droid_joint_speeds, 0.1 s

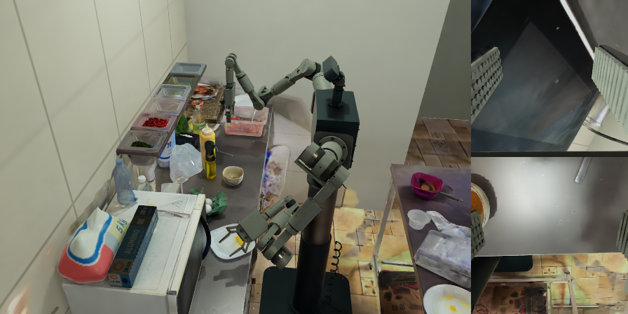R joints -54 75 121 -106 19 148 -1, 456 -425 293, 0 -2 -100, -3 -100 2, 81. L joints 56 84 2 -107 14 134 9, 351 383 142, 72 54 -43, -69 49 -53, 60. Camera 146 1552 1404, 12 -82 -56, -99 -14 0

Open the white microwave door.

[0.00, 0.00, 0.00, 0.00, 0.00, 0.00, 0.00, 0.00, -0.29, -0.19, 1.07, -0.17, 0.18, -0.01, 0.78, 0.36]
